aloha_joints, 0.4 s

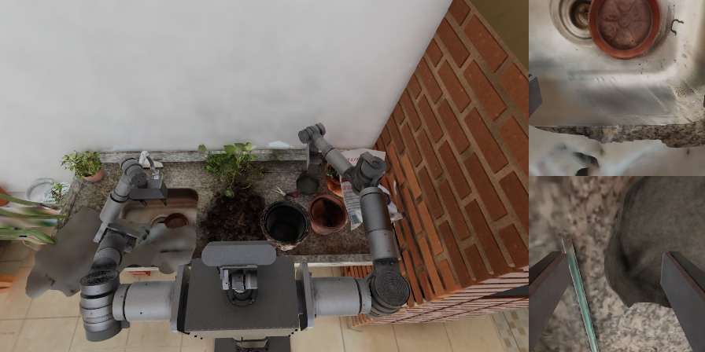R joints -4 85 2 -34 -93 -87 -56, 661 -305 236, -1 1 -100, -100 9 1, 43. L joints -130 -70 119 -114 -52 135 -52, 447 410 302, -3 -2 -100, 0 -100 2, 80. Camera -145 -36 1433, 54 -3 -84, -3 -100 2
[-2.277, -1.222, 2.072, -1.994, -0.907, 2.347, -0.916, 1.00, -0.077, 1.482, 0.027, -0.589, -1.620, -1.517, -0.978, 0.54]

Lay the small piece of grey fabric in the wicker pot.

[-2.277, -1.222, 2.072, -1.994, -0.907, 2.347, -0.916, 1.00, -0.098, 1.486, 0.023, -0.580, -1.626, -1.497, -0.982, 0.00]
